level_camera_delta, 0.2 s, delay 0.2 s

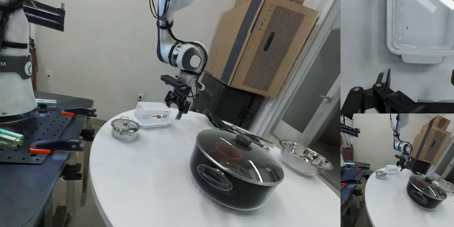R 89 301 771, -12 99 -9, -62 -1 78, 81. Camera 335, 10 35 93, 96 -27 0

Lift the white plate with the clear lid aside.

R490520493500502499501
